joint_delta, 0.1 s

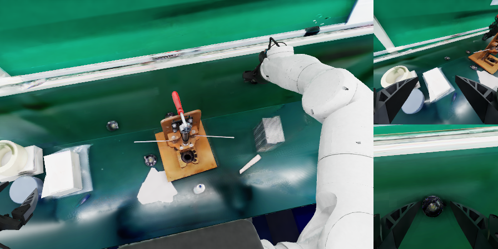R joints -11 -60 -60 -41 142 23 0, 565 -386 12, 37 -5 -93, -12 -99 0, 65. L joints 123 -78 -152 -121 1 28 -82, 257 409 224, 74 -32 -59, -41 -91 -1, 90. Camera 102 -6 888, 35 -7 -93, -20 -98 0

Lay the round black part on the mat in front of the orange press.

R506501498493500501498496
